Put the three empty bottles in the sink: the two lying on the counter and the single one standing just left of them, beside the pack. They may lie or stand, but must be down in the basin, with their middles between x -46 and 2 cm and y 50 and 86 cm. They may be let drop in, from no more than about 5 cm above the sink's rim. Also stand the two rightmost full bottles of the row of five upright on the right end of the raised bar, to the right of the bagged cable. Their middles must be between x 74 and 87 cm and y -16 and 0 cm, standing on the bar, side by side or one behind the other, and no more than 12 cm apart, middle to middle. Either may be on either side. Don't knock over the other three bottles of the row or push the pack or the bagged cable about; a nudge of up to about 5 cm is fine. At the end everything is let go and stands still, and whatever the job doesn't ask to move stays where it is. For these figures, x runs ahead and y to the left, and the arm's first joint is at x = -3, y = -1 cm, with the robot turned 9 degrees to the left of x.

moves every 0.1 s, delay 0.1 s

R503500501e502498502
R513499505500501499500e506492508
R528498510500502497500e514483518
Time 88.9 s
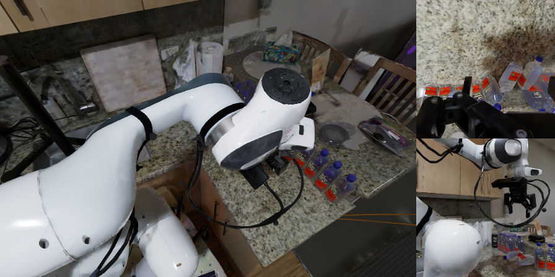C550 R537629342511594531441481579087e429577258

R547498516500503495500e524472530
R566499520500504494500e537462544
R584503524499504493500e550455556
R598509527498504493500e563453566
R609518528498504493500e576455573
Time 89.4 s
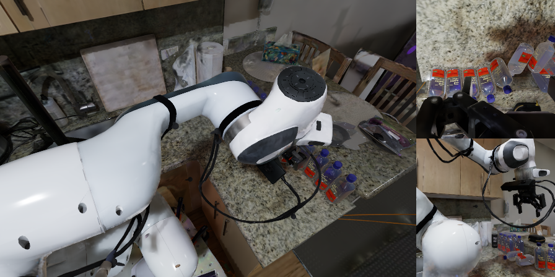C550 R553629347520593532444484581087e437569266

R616527527498504492500e587462575
R620537524498504492500e596472574
R620545520497504492500e601484569
R617552516498503492500e603496563
R610557512498503492500e600506556
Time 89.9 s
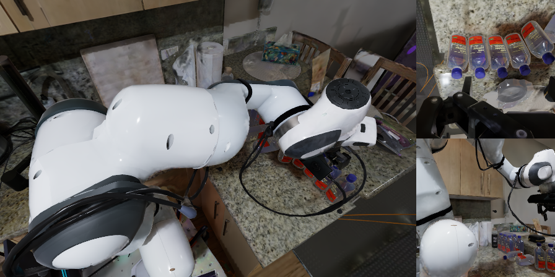C550 R592640353533590528448492585087e464558288

R601558507499503492500e594515547
R588556503499503493500e585521538
R574550501499502494500e572523529
R559539501500501495500e557522521
R543525502500500495500e540517513
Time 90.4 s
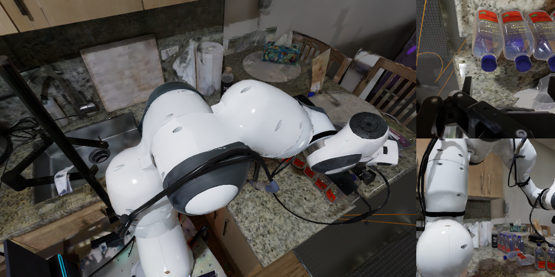C550 R622663352541588523453499588087e493562302

R528510504501499496500e524511507
R517500504501499497500
R511494504
R508493504
R507495503
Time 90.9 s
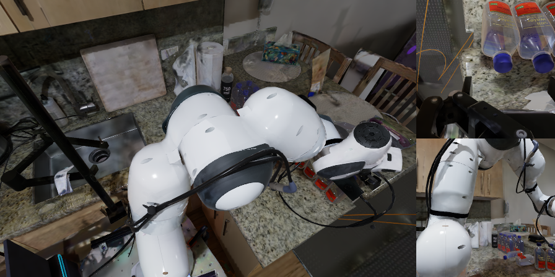C550 R629668352543587523453500588087e501565305

R506496502
R505497502
R504499501
R503500501
R502501501
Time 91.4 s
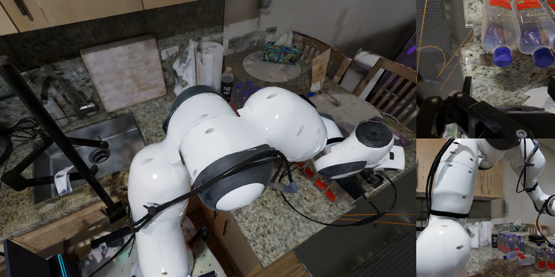C550 R631667352544587524453500588087e502566305

hold
hold
hold
hold
hold
R504507502500500500468
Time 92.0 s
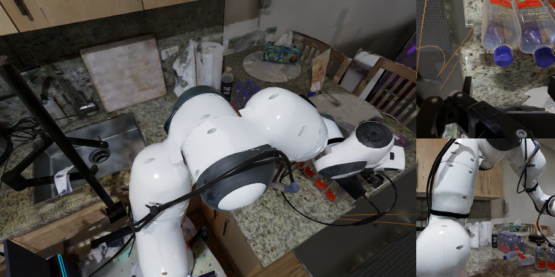C550 R631667352544586524453500588087e502566305

R508515505500500500468
R513522508500500500472
R516527510500500500483
R516528510500500500493
R516528509
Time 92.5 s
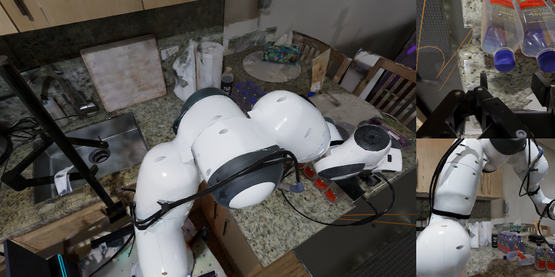C550 R634673354544586524453500588056e506568307

R512526507
R509524505
R506522503
R504520502
R503513501
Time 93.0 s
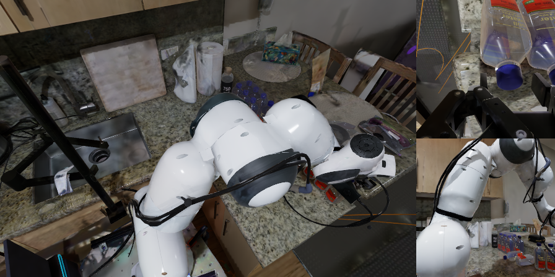C550 R637683356544587524453500588056e513573310

R502507501
R501502501
hold
R500498501500500500460
R500499500500500500460
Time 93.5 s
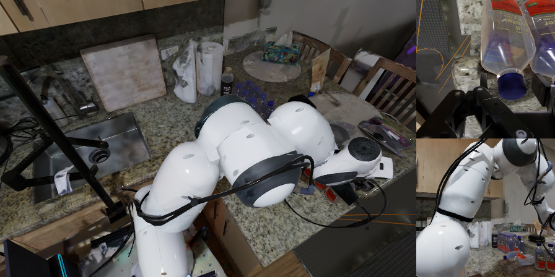C550 R637685356544586524453500588054e515575310

R499500500500500500460
R499500500500500500460
R499501499500500500466
R499500499500500500466
R499500499500500500466
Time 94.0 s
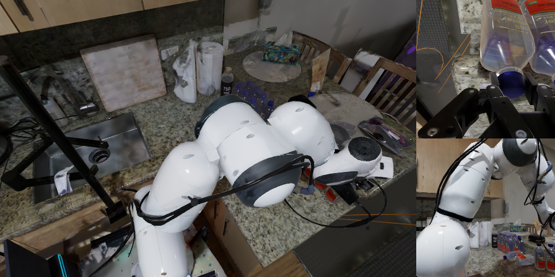C550 R638685356544586524453500588033e515574310

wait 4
R498486499
R497471499
R496453498
R495435498
R494422497
R494417496
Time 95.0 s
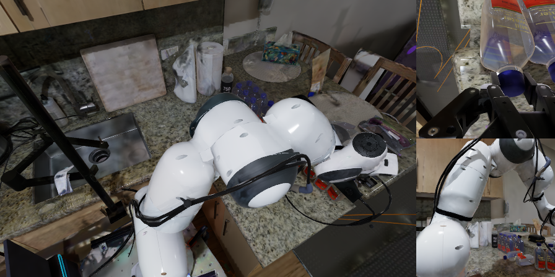C550 R637678356544586525452499588032e512572309

R495418497
R497422497
R509438501
R520452503
R530467506499503501490
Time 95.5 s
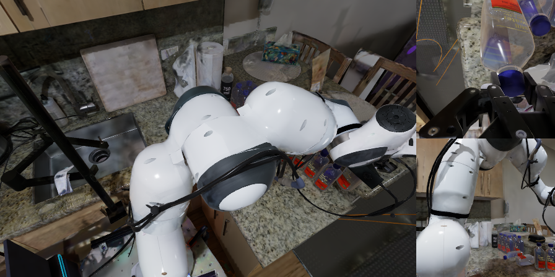C550 R637654356544586526451499587031e503566305

R537477508498503501490
R542483510498503500490
R545486512498502500490
R546488513
R547488514498503500490
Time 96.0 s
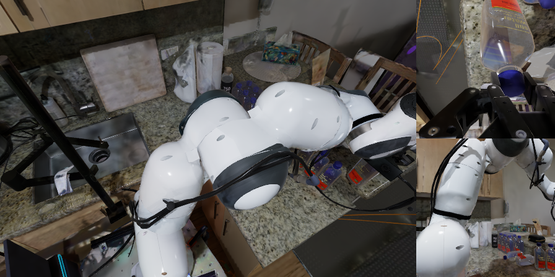C550 R647649359543586526451498587031e509570307

R546490513498503499490
R544491513498503499490
R534491509498503499490
R527496506498503500490
R520499504498503500490
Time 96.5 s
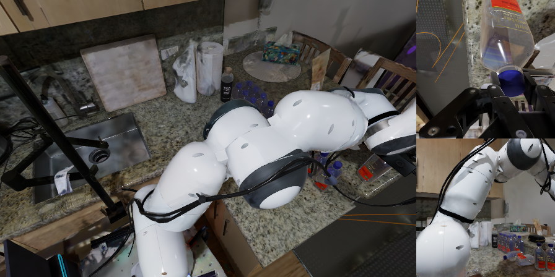C550 R659651363543586526450498587031e519578311

R515498502498503500490
R511498500498503499490
R508497499498503499490
R507496499498503499490
R507493499498503498490
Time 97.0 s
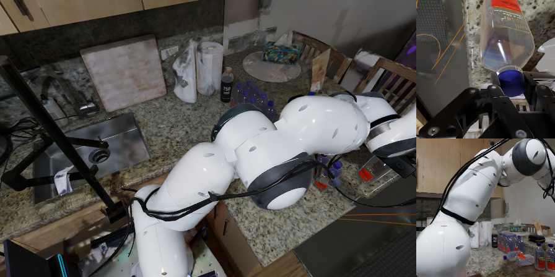C550 R662655364542587526450498587031e523581312

R507494499498503498490
R507497499498503498490
R506500498498503498490
R506502498498503498490
R506502498498503498490
R505502498498503498490
R505502498498503499490
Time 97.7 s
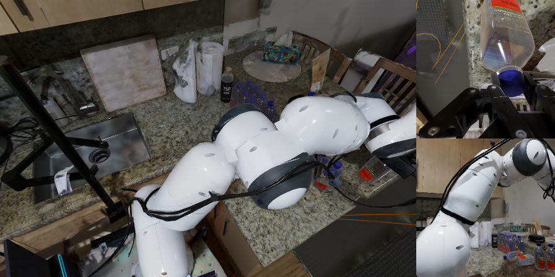C550 R662655364543587526451498587031e523582312

R504502498498503499490
R504502498498503499490
R504502498498503499490
R503502498498502499490
R503502498
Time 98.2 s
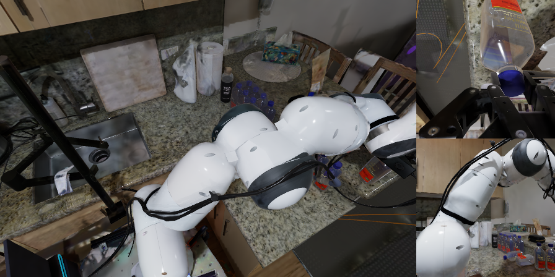C550 R663656364544586525452499588031e523582312

R502502498
R502502498499501500525
R501502498499500500525
R501502498499500500525
R500500500500500500516
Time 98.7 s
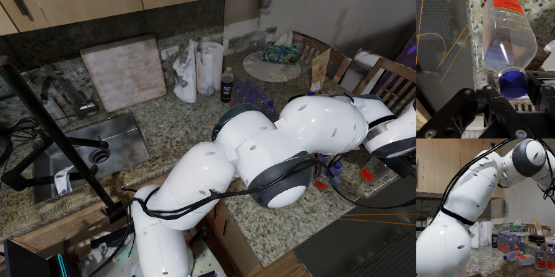C550 R663656363544587523453501588044e523582313

R499497503501500500506
R499495504
R499495504
R498497503
R498498502
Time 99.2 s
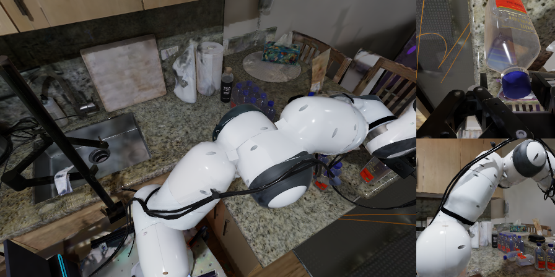C550 R664656363545586523453501588056e523582313

R497500501
R498500500
R498500500
R486498494
R474496488
R460500488
R449503489
R445506492
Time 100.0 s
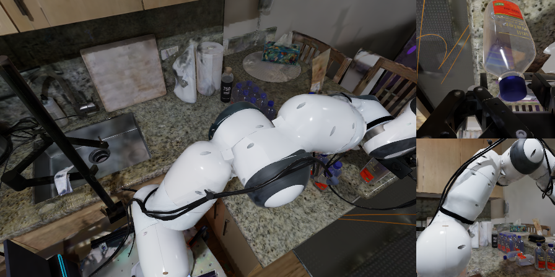C550 R660656362545586523453501588056e521580312

R443512499
R443517505
R446520508
R449521509
R454519507
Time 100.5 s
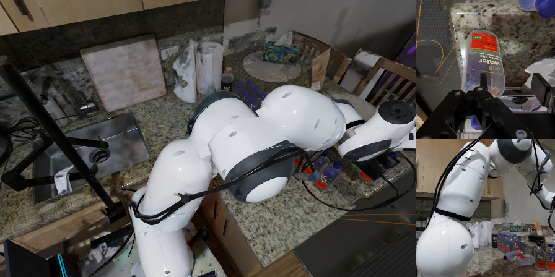C550 R644661364544587524453500588056e511572311

R460516505
R465512502
R473508499
R477506498
R480504498
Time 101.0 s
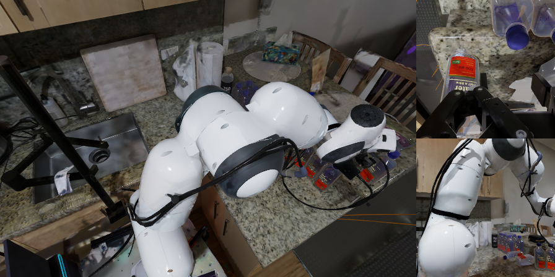C550 R633668369543587524453499588056e507569311

R482504498
R483503498
R484503498
R485503498
R485503498
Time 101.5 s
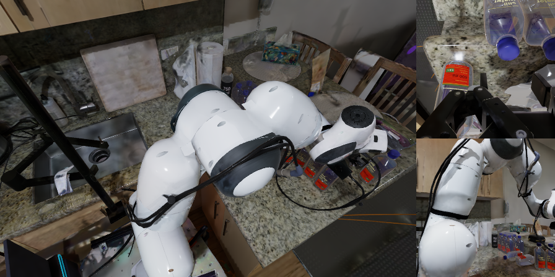C550 R629670370543587524453499588056e505569311

R487501497
R490500496
R492499495
R493498495
R494498495
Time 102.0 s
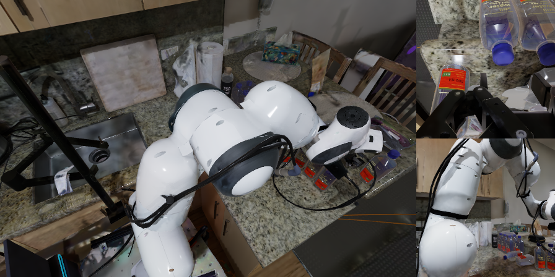C550 R627671370543587524453499588056e504568311

R494498495
R494499496
R496499496
R498499498
hold
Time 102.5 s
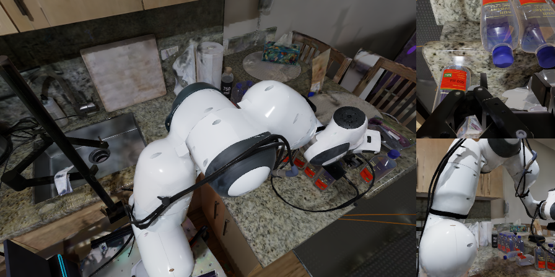C550 R626670369544586524453500588056e503567311

hold
hold
R506509503
R510517505
R513525506
R515531508
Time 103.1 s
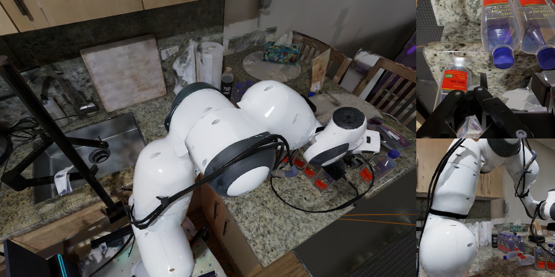C550 R626671369544586524453500588056e503568311

R515533508
R515531509
R514528509
R512526508
R511518508
